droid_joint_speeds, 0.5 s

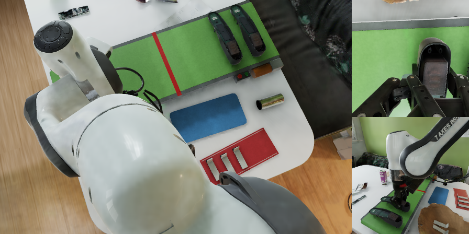R joints 32 35 5 -101 -5 138 18, 537 395 97, 1 0 -100, -36 93 0, 40. Camera 298 178 854, 24 0 -97, 5 -100 1

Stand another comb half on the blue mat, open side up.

[-0.16, -0.37, 0.04, -0.22, 0.03, -0.16, -0.56, 0.99]
